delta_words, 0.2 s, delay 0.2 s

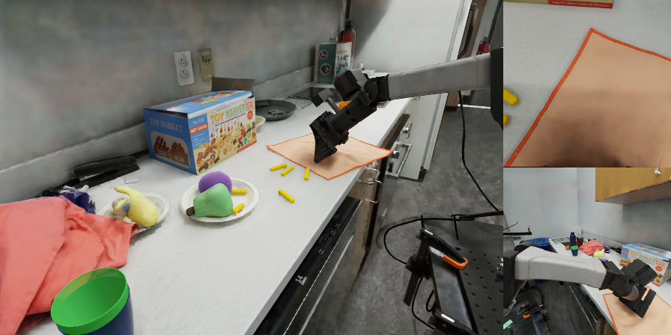R 193 343 734, -62 70 35, 50 1 86, 74. Camera 358, -2 46 89, 100 4 0

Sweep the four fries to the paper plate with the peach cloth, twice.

R left 15 down 13 near 24 tipnear 2 cw 1 tipright 2
